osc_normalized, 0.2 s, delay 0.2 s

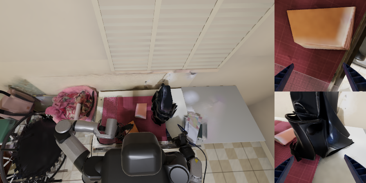R 248 -317 119, 93 26 -26, 28 -96 3, 102. L 232 97 75, 8 -20 -98, -92 -39 0, 102. Camera 40 -7 1115, 49 -3 -87, -4 -100 1

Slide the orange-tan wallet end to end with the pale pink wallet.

[0.000, 0.000, 0.000, 0.000, 0.000, 0.000, -1.00, -0.008, 0.001, -0.089, 0.002, 0.003, -0.002, -1.00]
